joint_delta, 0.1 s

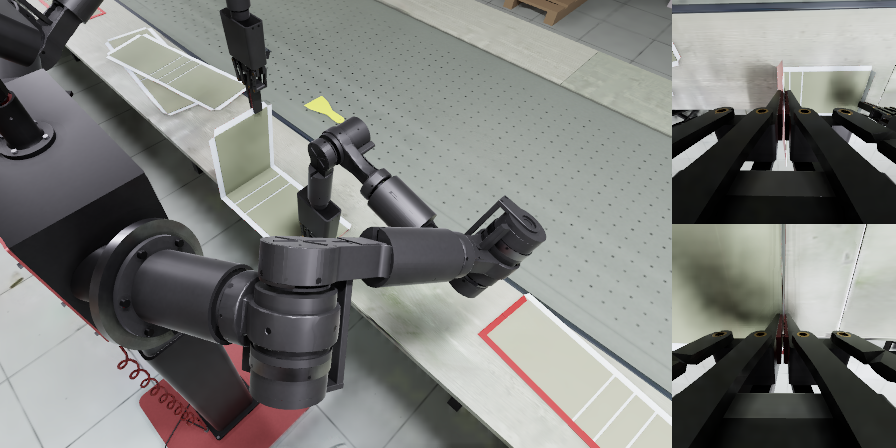R joints -39 59 43 -115 65 97 88, 292 -148 18, 0 10 -100, 0 -100 -10, 2. L joints -28 55 -3 -95 -116 90 -87, 380 148 252, 0 1 -100, -1 -100 -1, 2. Camera -74 -587 893, 42 43 -80, 71 -70 0

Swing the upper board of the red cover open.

R499499497501500504501498 L504478496485500504510498
